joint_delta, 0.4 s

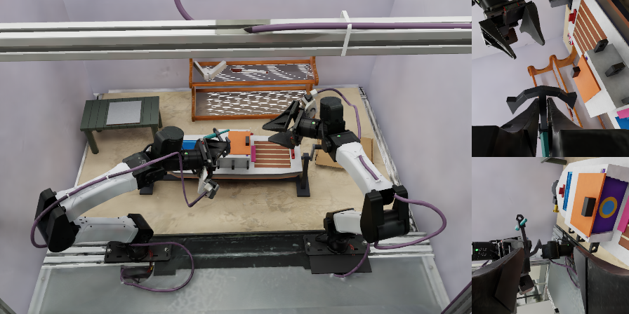R joints 13 54 45 -8 -46 62, 235 -104 285, 48 85 -22, 12 -31 -94, 61. L joints -54 44 41 -13 18 102, 172 34 286, 28 -92 -28, 3 30 -95, 8. Camera -638 29 1172, 66 -2 -75, -4 -100 0

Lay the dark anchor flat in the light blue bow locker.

R563602646485439503501 L576501451707674513492
